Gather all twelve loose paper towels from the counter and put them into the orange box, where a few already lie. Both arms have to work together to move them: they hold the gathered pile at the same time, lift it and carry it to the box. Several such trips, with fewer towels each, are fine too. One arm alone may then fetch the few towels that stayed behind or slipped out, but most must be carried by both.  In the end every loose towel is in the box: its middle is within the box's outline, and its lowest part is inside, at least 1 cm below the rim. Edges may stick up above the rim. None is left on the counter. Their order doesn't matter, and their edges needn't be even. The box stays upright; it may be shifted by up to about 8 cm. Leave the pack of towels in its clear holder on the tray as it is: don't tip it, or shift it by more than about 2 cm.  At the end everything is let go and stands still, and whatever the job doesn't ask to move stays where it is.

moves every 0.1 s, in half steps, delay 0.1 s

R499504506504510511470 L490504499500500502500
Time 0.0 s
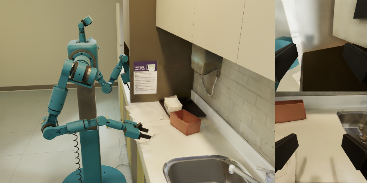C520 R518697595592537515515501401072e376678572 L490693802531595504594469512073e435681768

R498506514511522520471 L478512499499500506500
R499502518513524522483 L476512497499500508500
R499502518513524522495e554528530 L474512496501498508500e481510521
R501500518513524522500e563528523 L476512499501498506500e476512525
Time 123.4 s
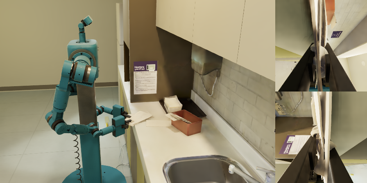C520 R488720686575500566501600499009e382682592 L486719698579500439499400500010e362685768

R500500500500500500495 L500498500500500502495
R500500500500500500495 L500500500500500500495
hold
hold
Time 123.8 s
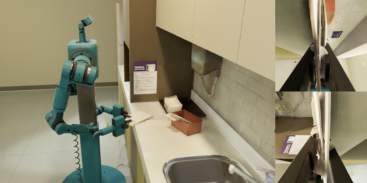C520 R488720686575500566501600499009e382682592 L486719699579500439500400500010e362685768

hold
hold
hold
hold
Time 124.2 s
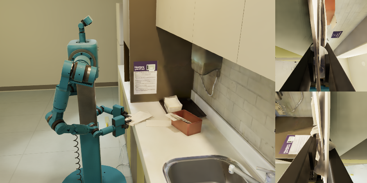C520 R488720686575500566501600499009e382682592 L486719699579500439500400500010e362685768

hold
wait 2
R500486500 L500488500
R500474500 L500474500
R500456500 L498458500
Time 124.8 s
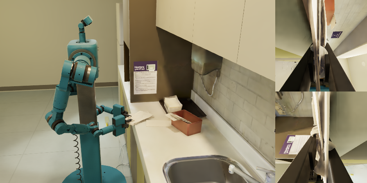C520 R489717686575500566501600499009e380681592 L486716699579500439499400500010e361684769

R500444500 L500444500
R500440498 L500440500
R500440498 L498442500
R505440497 L503442496
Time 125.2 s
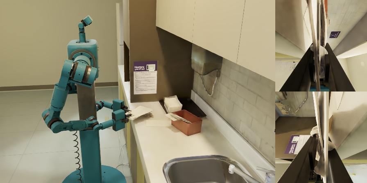C520 R489704687575500566501600499009e376679592 L486704699579500439500400500010e359684772

R509440495 L507444497
R519438493 L519442495
R527438492 L528440490
R540442488500504500492 L538442487500502500492
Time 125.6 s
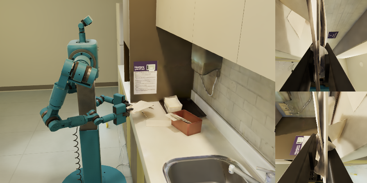C520 R492692685575500566500600499009e373678594 L490692697579500439501400500010e362685775

R549444485 L548448487500504500492e567520526
R551446485 L553448485
R555448484500504500492 L553450483498504500492
R555448484 L555448486
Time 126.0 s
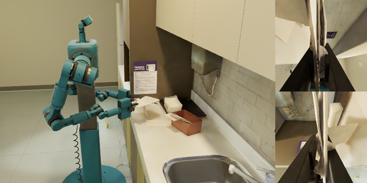C520 R503681682577502564499600498009e377679598 L501681694578501437501400501010e375688779

R555448484 L555448486
R555448484500502498492 L553450483500502500492
R555448484500504498492e543514526 L553448481500504500492e593502516
R554448479 L554450479e591498511
